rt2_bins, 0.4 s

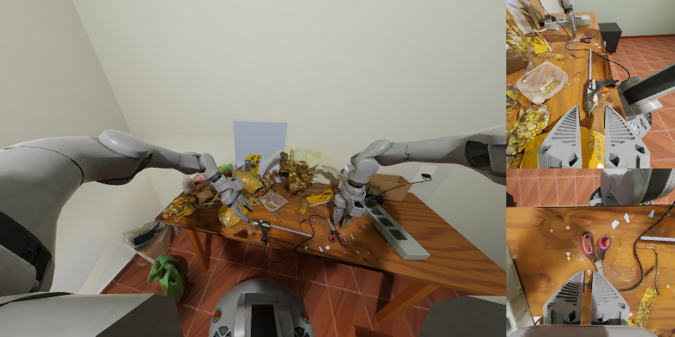R 355 -388 29, -1 0 -100, 26 97 0, 19. L 387 66 59, -17 -58 -80, -96 28 0, 59. Base. Camera -121 26 623, 87 2 -50, 1 -100 -1

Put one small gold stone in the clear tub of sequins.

0 129 127 120 128 127 128 216 128 128 128 128 128 128 127 128 128 128
